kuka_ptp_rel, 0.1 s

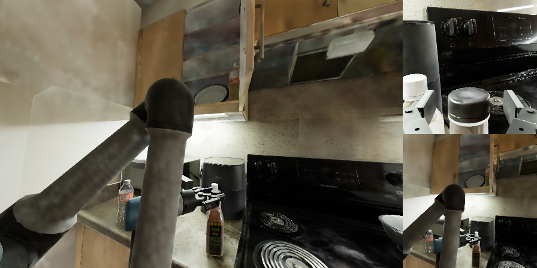R joints -224 -48 143 -274 -81 0, 477 -219 208, 82 -57 0, -57 -82 0, 65. Camera -22 -349 400, 93 37 8, 36 -93 4

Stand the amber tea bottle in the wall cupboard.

PTP_REL {A1 0.18, A2 0.02, A3 -0.07, A4 -0.03, A5 -0.28, A6 0.13}
GRIP(24.8)
